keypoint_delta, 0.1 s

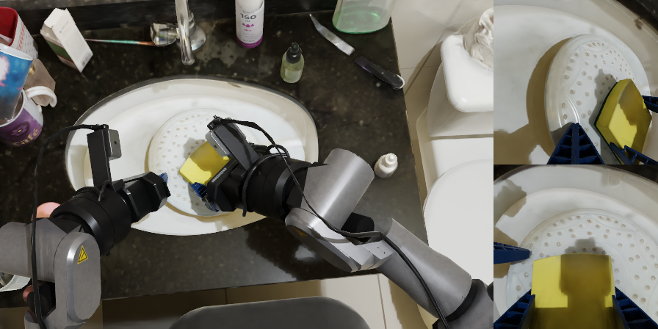R -59 1004 273, -60 72 35, 65 19 74, 67. L -136 998 257, 37 74 56, 86 -51 10, 0. Camera 990, 0 96 27, 100 0 0

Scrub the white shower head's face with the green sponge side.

R501488499527508530474492470 L498510495498506493498505492
